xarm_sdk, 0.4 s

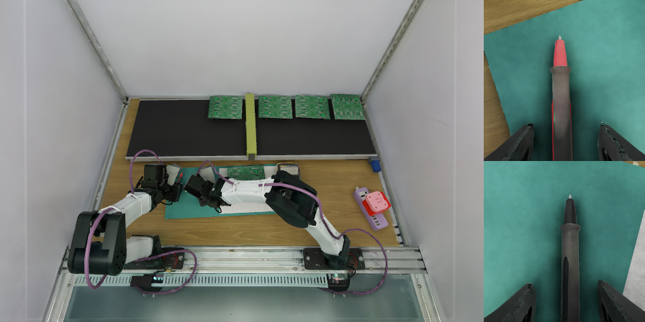R 252 133 18, 52 20 -83, 37 -93 1, 41. L 266 268 18, 53 -17 -83, -29 -96 1, 42. Camera -164 7 950, 51 0 -86, 0 -100 0
right.set_servo_cartesian([251.9, 133.3, 18.0, 179.3, -33.6, 21.9])
right.set_gripper_position(398)
left.set_servo_cartesian([265.8, 268.2, 18.4, 179.5, -34.0, -16.5])
left.set_gripper_position(400)

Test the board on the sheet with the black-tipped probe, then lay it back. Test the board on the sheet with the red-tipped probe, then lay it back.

right.set_servo_cartesian([250.0, 128.1, 23.4, 179.5, -32.0, 21.3])
right.set_gripper_position(0)
left.set_servo_cartesian([265.8, 268.2, 18.4, 179.5, -34.0, -16.6])
left.set_gripper_position(0)
